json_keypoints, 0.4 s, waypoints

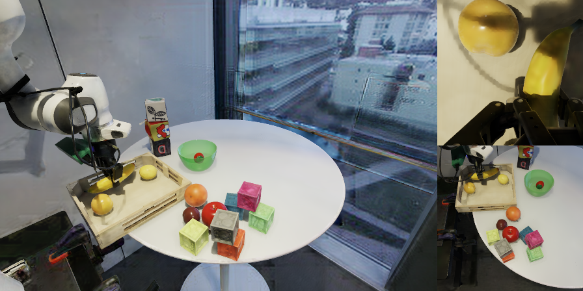R 341 191 50, -2 1 -100, -15 99 1, 34. Camera 182 -487 510, 60 63 -48, 72 -69 -1
{"arm": {"points": [342.8, 189.8, 170.3, 344.8, 164.3, 50.0, 336.7, 217.7, 50.7]}}

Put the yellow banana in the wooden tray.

{"arm": {"points": [344.9, 189.7, 151.7, 346.1, 179.5, 31.7, 343.4, 199.5, 31.7]}}
